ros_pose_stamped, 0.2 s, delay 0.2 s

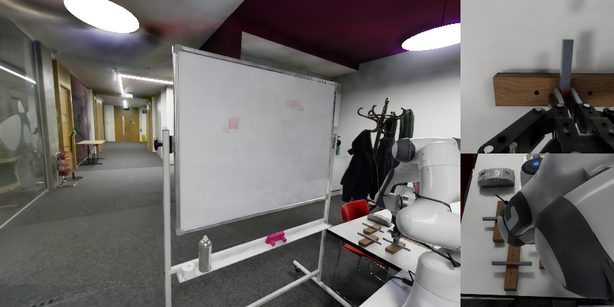R 509 260 39, 0 0 -100, -100 1 0, 11. Camera -859 -121 665, 49 86 -13, 87 -49 4
pose: {position: {x: 0.5092, y: 0.2605, z: 0.0389}, orientation: {x: -0.705, y: 0.709, z: 0.000, w: 0.003}}
gripper: {position: 0.0105}

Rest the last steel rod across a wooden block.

pose: {position: {x: 0.5079, y: 0.2599, z: 0.0407}, orientation: {x: -0.704, y: 0.710, z: 0.001, w: 0.000}}
gripper: {position: 0.0033}
